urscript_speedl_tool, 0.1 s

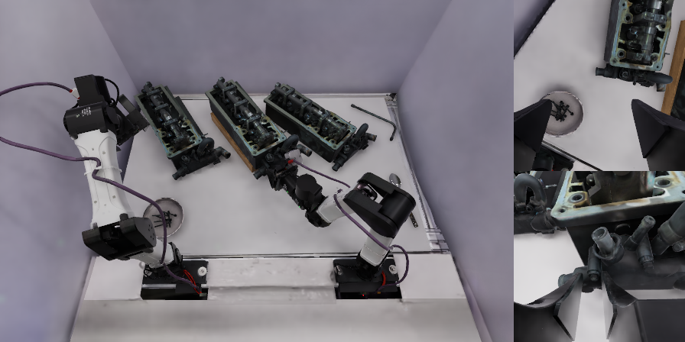R 42 854 494, -56 8 83, 82 17 54, 22. L -368 652 483, -26 80 55, 75 -19 64, 86. Camera 963, 0 87 49, 100 1 0

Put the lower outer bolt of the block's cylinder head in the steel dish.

speedl(in_tool([-0.001, 0.004, 0.006, 0.00, 0.00, 0.00]), a=5) # right
rq_move(191) # right
speedl(in_tool([0.000, 0.000, 0.000, 0.00, 0.00, 0.00]), a=5) # left
rq_move(2) # left
